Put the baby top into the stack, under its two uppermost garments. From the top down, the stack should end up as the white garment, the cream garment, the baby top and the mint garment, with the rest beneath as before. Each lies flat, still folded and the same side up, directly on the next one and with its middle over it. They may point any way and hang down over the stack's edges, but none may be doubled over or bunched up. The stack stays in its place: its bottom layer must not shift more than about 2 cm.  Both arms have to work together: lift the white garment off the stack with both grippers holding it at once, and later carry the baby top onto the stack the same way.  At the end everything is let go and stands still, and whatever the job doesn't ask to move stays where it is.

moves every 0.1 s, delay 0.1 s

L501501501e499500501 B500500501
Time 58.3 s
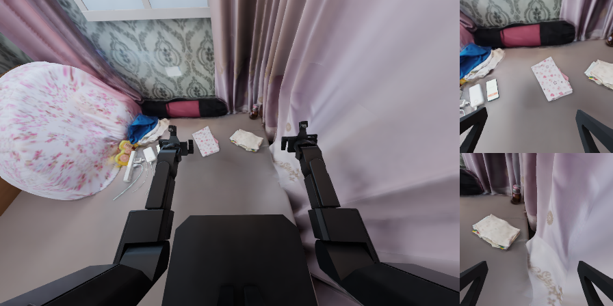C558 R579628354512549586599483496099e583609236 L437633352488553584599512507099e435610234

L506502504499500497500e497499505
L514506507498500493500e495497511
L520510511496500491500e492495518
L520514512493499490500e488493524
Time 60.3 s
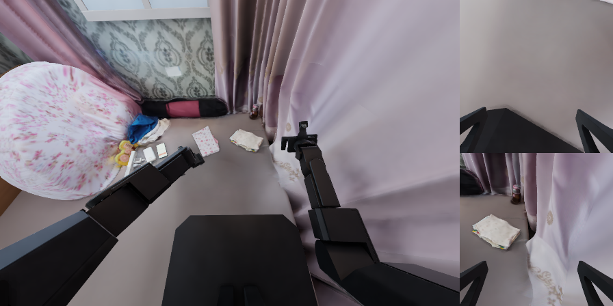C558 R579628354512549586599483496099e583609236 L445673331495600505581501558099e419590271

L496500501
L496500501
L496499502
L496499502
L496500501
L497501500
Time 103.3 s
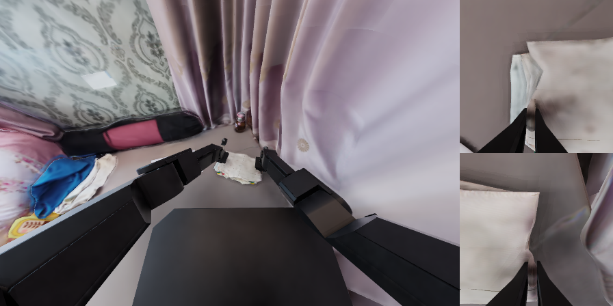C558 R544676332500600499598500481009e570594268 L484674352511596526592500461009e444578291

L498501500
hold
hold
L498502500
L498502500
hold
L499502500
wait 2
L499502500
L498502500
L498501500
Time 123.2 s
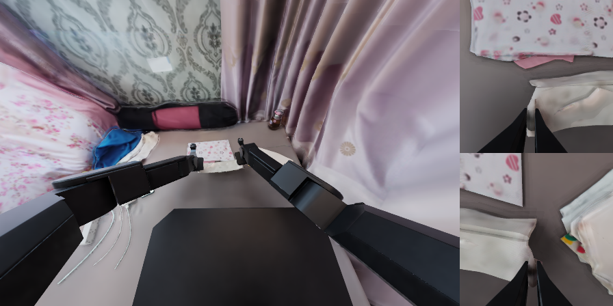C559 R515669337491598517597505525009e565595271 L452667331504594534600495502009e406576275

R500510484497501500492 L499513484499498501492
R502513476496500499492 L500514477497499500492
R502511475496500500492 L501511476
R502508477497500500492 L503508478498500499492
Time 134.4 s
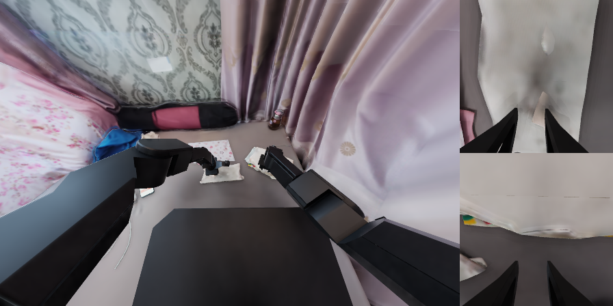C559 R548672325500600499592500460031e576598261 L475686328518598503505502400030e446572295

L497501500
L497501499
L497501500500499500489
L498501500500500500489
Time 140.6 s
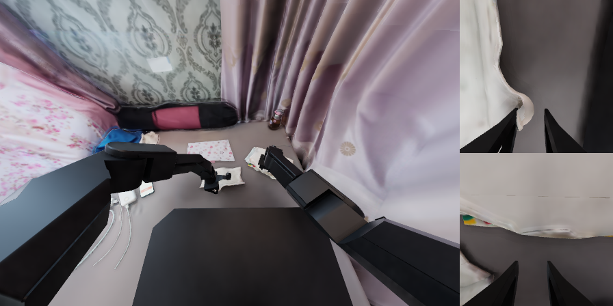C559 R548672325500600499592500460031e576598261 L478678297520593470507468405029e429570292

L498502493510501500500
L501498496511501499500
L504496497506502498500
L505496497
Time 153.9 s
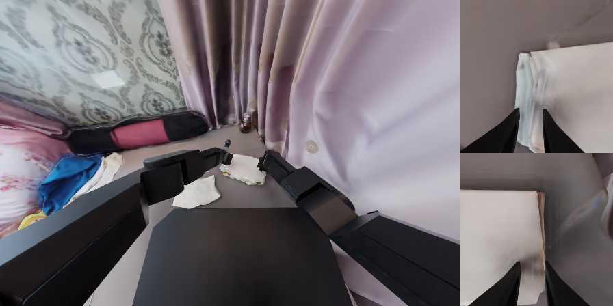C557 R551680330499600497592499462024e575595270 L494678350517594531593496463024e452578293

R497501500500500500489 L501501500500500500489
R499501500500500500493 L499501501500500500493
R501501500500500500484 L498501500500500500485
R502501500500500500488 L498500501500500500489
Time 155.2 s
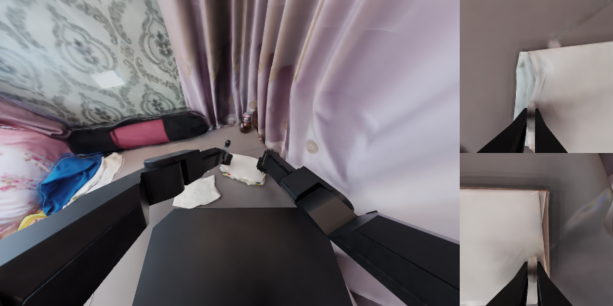C557 R550680330499600497592500462009e575595270 L494678350517594530593496463009e452578292

hold
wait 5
R500499500 L501499499
R499496500 L502497499
R498490501 L507490499
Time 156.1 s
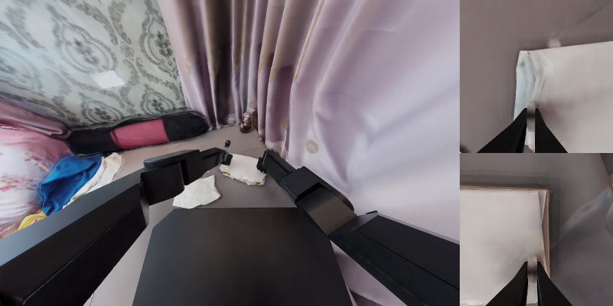C557 R550679330499600496592500462009e575595270 L494678349516594530593496463009e452578292

R495485503 L509485499
R493479505 L512477499
R492475505 L515473498
R494467505507498497492 L515464498506502495492
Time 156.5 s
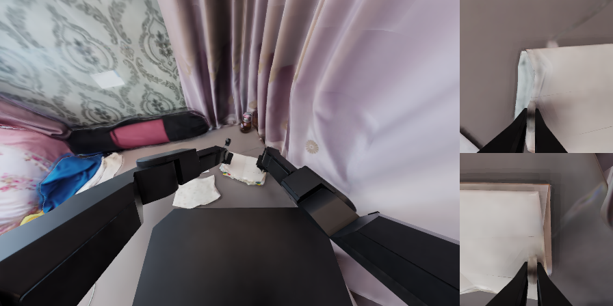C557 R548673330498600495592500460009e576596269 L494673349515594529593497464009e446577293

R496461503512498495492 L513458499511502494492
R493460500515497495492 L506457495513501493492
R491461499516496495492 L501459493514499492492
R479475495511492498492 L489474482509496494492
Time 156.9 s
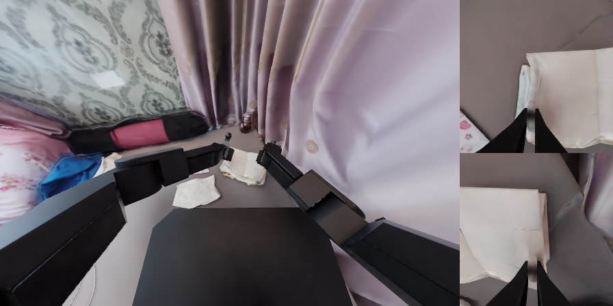C557 R547659331505599510592499460009e580597265 L496658349520588543593497464009e434575291

R470489490505490500492 L477489473502494497492
R464498486501488501492 L465497467499491499492
R457500486501487502492 L458498464498489500492
R450499486501486502492 L456500461497489499492
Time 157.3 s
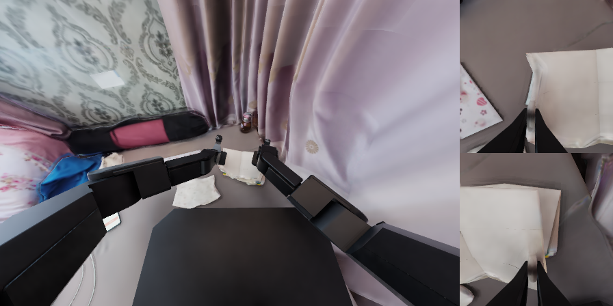C557 R539654328504599516596501472009e580598263 L484653340516586549597496475009e420577283

R446499485500485503492e481503506 L457500459497489499492
R452499487500487503492 L460500462497488499492
R456499489500488502492 L466498466497490499492
R465496495501491502492 L477496478498493498492
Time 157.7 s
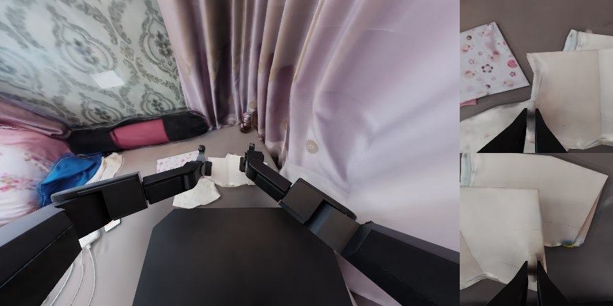C557 R522655322499599515599503489009e575599263 L467654325507588547600496492009e407578271

R473497497501493502492 L484497485499495498492
R487497501501497500492 L491498493500497499492
R493497502e497498507 L496499497
R493497503
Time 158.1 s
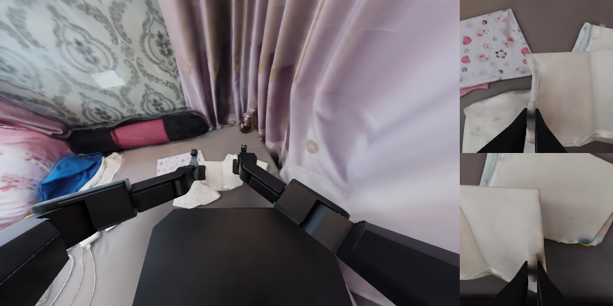C557 R515655320496599515600505496009e571599264 L461653320506589546600495497009e402577266

R494498503
R496498503 L499500498
R496499502 L499500498
R497499502 L499501498
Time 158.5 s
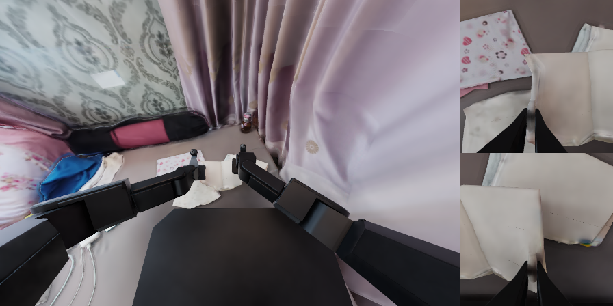C557 R514654321496599515600505497009e571598265 L461653321506589546600495497009e402577265

R497500501 L499501498
R498500501 L499501499
hold
hold
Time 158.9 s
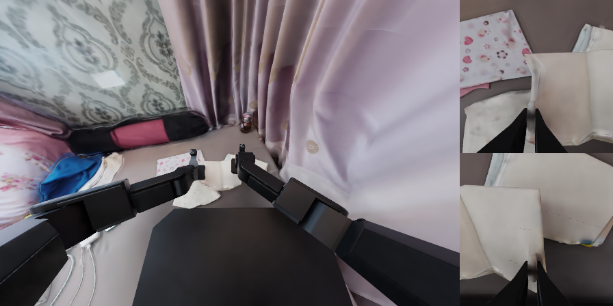C557 R513654321496599516600505498009e571598266 L461653320506588546600495498009e402577265

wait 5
B498503505
B495507510
B492511514
B490515515
B488517516
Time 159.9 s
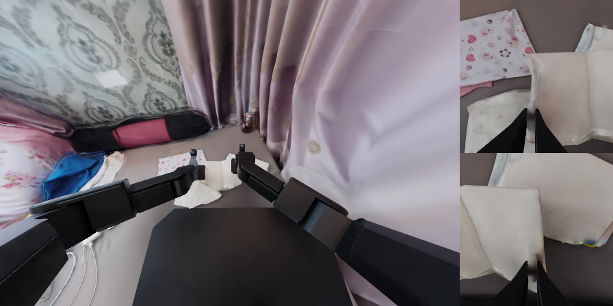C557 R512654320496599516600505498009e570598266 L460653320506588546600495498009e401577264

B488517516
B487517516
B487517516
B487517516
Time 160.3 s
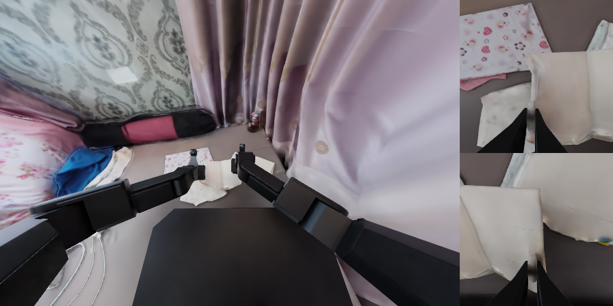C558 R510657319496599516600505498009e568601264 L457655318506588546600495498009e399580263

B487517515
B488517515
B488517515
B488517516
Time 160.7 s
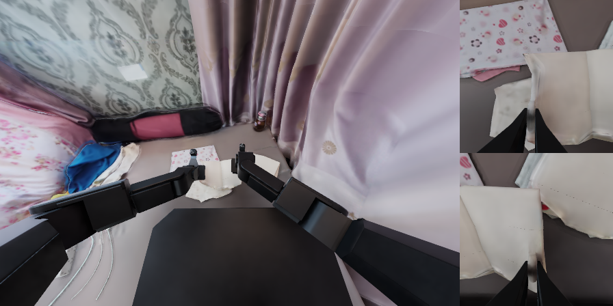C558 R512653318496599516600505498009e570597263 L460652318506588546600495498009e401576263

B488517516
B488517516
B487517516
B487517515
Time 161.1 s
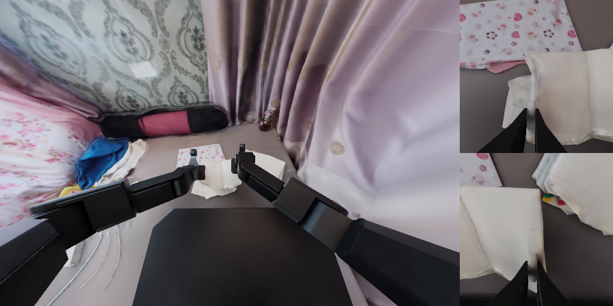C559 R510658317496599516600505498009e568603262 L457657316506588546600495498009e399582260

B487517515
B491513511
B494509506
B496505503
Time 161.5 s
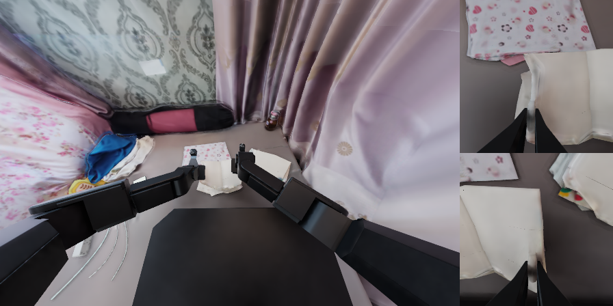C559 R514658317495599516600505498009e572602262 L462657316506588546600495498009e403581261

hold
hold
hold
hold
R499513500495499501492 L499514499495500501492
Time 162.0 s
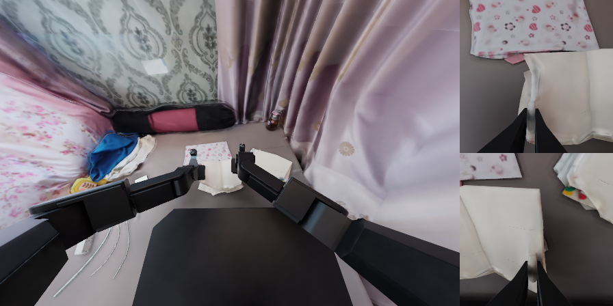C558 R510655320496599516600505497009e567600265 L457654320506588546600495497009e398579265

R499525500490499501492 L499526498489500501492
R503533502487501499492 L494533502487499502492
R505533504486501499492 L498534504487500502492
R507533504491501499492 L496534504492500502492
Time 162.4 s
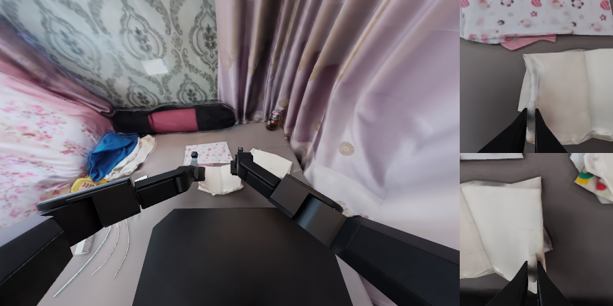C558 R508664319493600501600507500009e564599268 L456663318506595532600494499009e401579267

R509533504496502498492 L494534504497500502492
R510531499497502499492 L492532500
R508528498498502499492 L493531497
R507524497 L494527497
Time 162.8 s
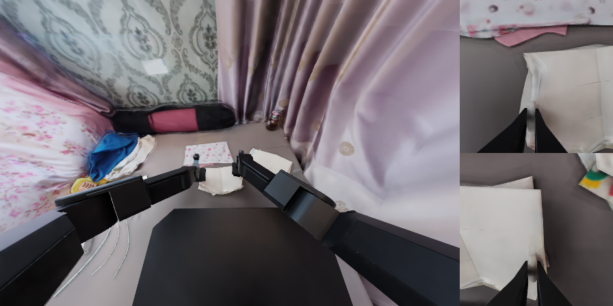C558 R511676321494600497600506499009e560598270 L454673320506596528600495498009e405582269

R505521497 L495524497
R504517499 L496520498
R504516499 L497518499
R504510499 L498513499
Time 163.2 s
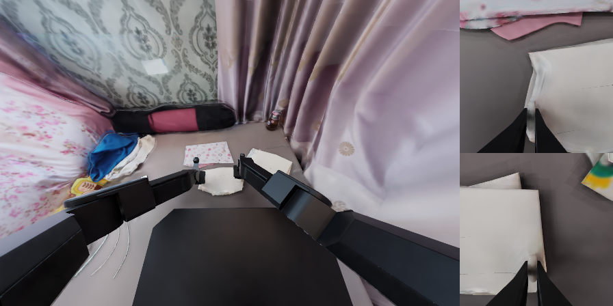C558 R512683321494600497600506499009e557598271 L453681319505596528600495498009e408584269

R504505498e500498505 L498508499
R503503499499501500516e502498504 L497504500500500501516
R504502501500499499516 L499503500500500501516
R505503500499500499513 L500502500500500500513
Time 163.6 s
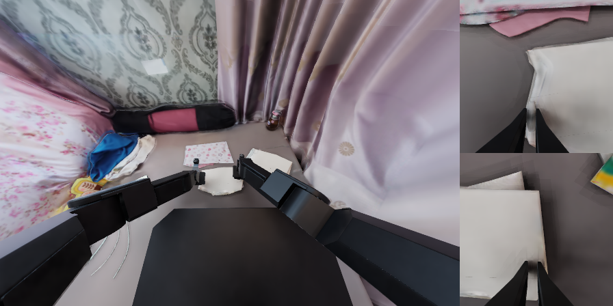C558 R511684321493600496600507497016e556597272 L452683319505596527600495499016e409585269

R505504498 L501502500
R504503499 L500502500
R503502499 L500502500
R502502500 L500502500
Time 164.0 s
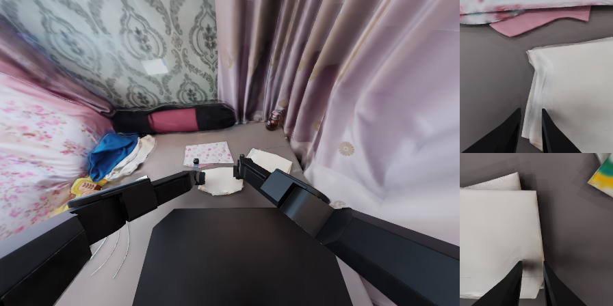C558 R512684321494600496600506497023e556597272 L452683319505596527600496499023e409585269

R502502500 L501502500
R502501500 L501501500
hold
hold
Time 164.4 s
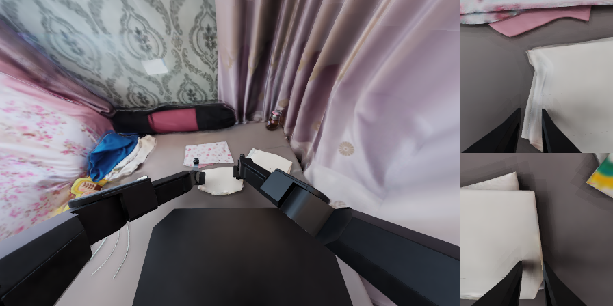C558 R512684321494600496600506497023e557597272 L452683319505596527600496499023e409585269

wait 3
R501492500 L499492500
R502484500 L498484500
R502479505504498501500 L502477505
R501478506505497501500 L498475509
R504480511507496500505 L499474521502501500505
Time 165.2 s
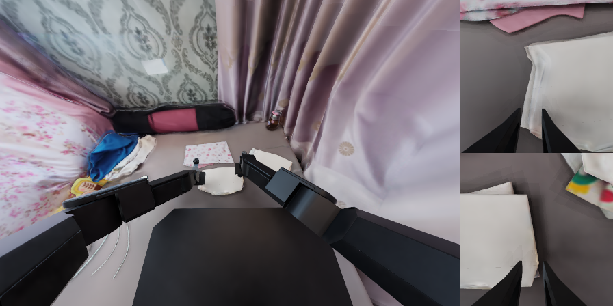C558 R515678323495600497600505497023e561596272 L452679318505597525600495499023e407583269

R508481517510495500505 L501474529503501499505
R514484524512494500508 L501478536503501499509
R517484531514493499506 L501482537502500500506
R519490535515494499500 L498489540
